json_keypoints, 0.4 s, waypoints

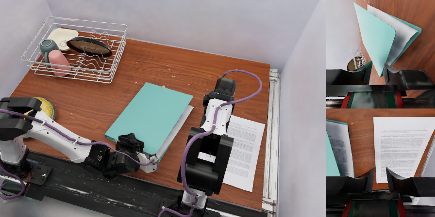R 303 -327 85, 39 -4 -92, -9 -100 0, 37. L 191 -52 62, 84 -26 -48, -52 -14 -84, 35. Camera -241 -282 945, 56 15 -82, 26 -97 0
{"right": {"points": [256.3, -322.5, 195.0, 305.5, -298.4, 84.5, 300.5, -355.2, 84.6]}, "left": {"points": [90.3, -21.1, 119.5, 176.8, -55.7, 39.0, 205.5, -48.2, 85.6]}}

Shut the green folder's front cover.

{"right": {"points": [256.2, -322.5, 195.0, 305.6, -298.5, 84.6, 300.6, -355.2, 84.7]}, "left": {"points": [73.9, -15.0, 107.6, 159.0, -42.8, 23.2, 187.4, -43.4, 69.5]}}
